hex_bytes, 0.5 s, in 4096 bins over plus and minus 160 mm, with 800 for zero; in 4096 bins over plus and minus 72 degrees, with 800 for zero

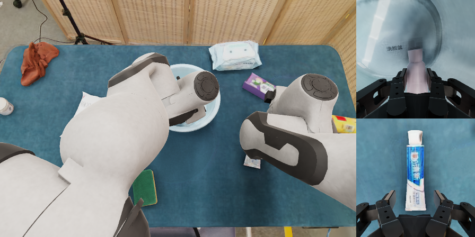R 269 734 223, -1 100 -1, 97 1 -24, 64. L -27 776 383, -29 89 35, -87 -9 -49, 32. Camera 826, 0 93 37, 100 0 0

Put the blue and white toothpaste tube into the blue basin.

8038068158008008003F9800800800800800800DA9
